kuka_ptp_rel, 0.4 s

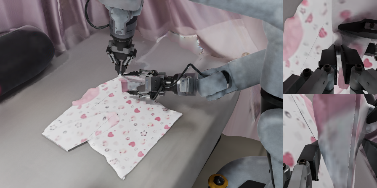R joints -63 75 -15 88 -37 -20 21, 512 19 70, 95 25 -17, 28 -51 81, 52. L joints -41 -71 100 -90 -92 40 2, 519 32 115, 19 -16 -97, -92 -38 -12, 9. Camera 22 733 719, 40 -67 -63, -86 -51 0

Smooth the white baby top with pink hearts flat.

R: PTP_REL {A1 -1.00, A2 -2.12, A3 -0.89, A4 2.83, A5 0.80, A6 -1.21, A7 0.93}
R: GRIP(46.1)
L: PTP_REL {A1 0.06, A2 0.05, A3 -0.08, A4 0.01, A5 0.06, A6 0.10, A7 -0.07}
L: GRIP(0.0)
